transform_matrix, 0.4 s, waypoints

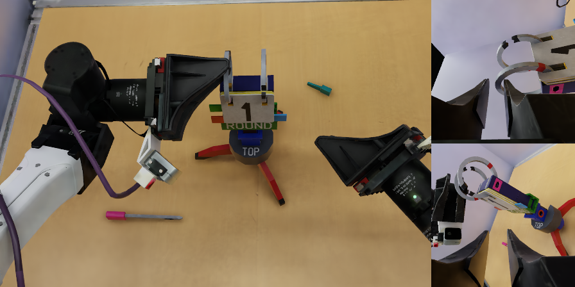R 295 -80 248, 79 61 1, 36 -45 -82, 25. L 362 68 311, 0 -100 0, 26 0 -97, 21. Camera 2 -2 854, 43 12 -90, 6 -99 -10
right matrix: 0.491 0.358 0.794 0.295 -0.656 -0.449 0.607 -0.080 0.574 -0.819 0.015 0.248; gripper: 0.025
left matrix: -0.965 0.262 0.003 0.362 -0.003 0.002 -1.000 0.068 -0.262 -0.965 -0.001 0.311; gripper: 0.021

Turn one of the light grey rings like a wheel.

right matrix: 0.491 0.357 0.795 0.295 -0.656 -0.449 0.607 -0.080 0.573 -0.819 0.014 0.248
left matrix: -0.966 0.257 0.003 0.365 -0.002 0.003 -1.000 0.068 -0.257 -0.966 -0.003 0.308
